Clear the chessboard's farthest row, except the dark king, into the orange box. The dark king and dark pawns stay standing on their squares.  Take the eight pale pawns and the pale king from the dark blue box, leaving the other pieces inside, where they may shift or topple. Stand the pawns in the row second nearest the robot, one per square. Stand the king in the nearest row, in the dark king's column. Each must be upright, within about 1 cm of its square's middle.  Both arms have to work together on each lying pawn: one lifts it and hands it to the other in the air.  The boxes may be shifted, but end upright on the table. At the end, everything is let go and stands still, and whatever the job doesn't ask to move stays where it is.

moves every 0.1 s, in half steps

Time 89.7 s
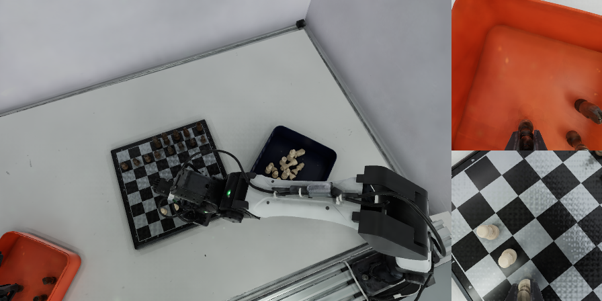C567 R472685292452587513530503595010 L376682244499589547599506490011

R494500509 L520520487499500491490
R497502507 L521520485497500490490
R497502507 L521520485497500490490
R497502507 L519516486497500492490
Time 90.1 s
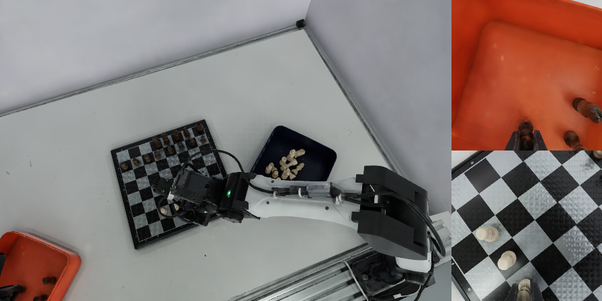C567 R472685292451586513531503595010 L377683243501589546599504490011

R498502506 L512510492499500493490
R499500504 L506504496
L503502499
hold
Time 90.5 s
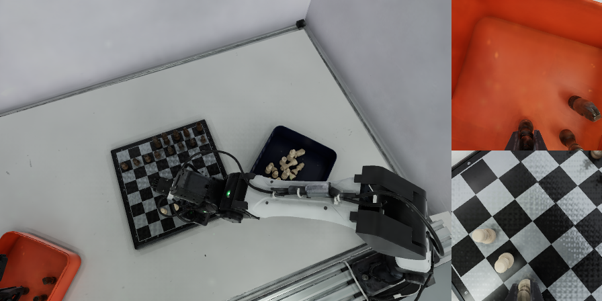C567 R471686293451586514531502595010 L378684242503589546599502490011

hold
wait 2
R500498500500498500517 L501500498500500500518
R500498500500498500517 L501500498500500500518
R500498500500498500515 L501500498500500500516
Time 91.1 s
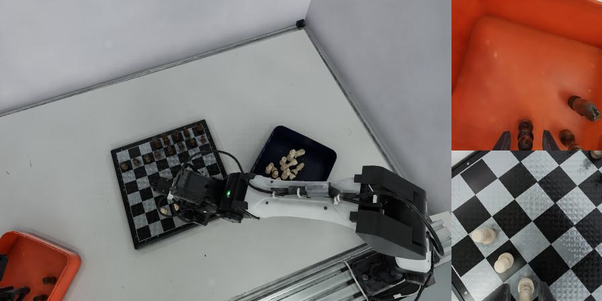C567 R471686293451586514531502595025 L378684242503589546600502490027

hold
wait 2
R500494500 L501494498
R502490501 L501488498
R503482499 L500472496
